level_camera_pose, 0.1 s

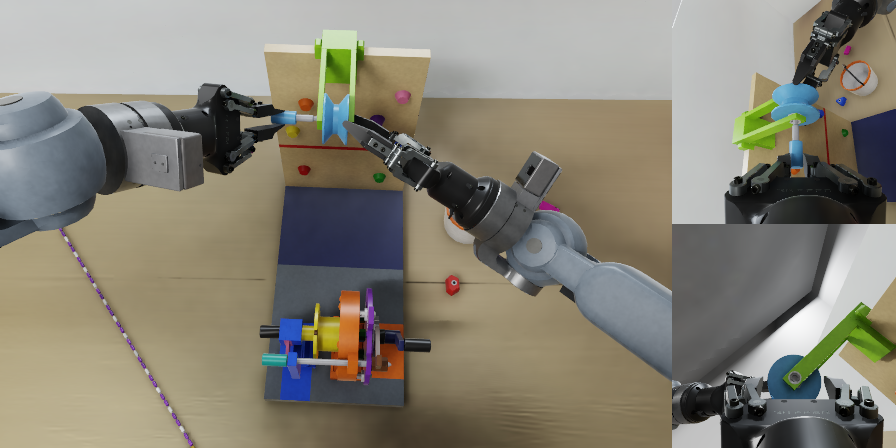R 17 543 405, -85 -35 40, 5 70 71, 67. L -69 538 407, 53 60 59, -3 71 -70, 14. Camera 913, 0 90 45, 100 0 0
R504636351415465540505570571067 L483634352553560559497571430014

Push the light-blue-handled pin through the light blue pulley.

R504636351415465540505570571066 L485634352554560559497571430000
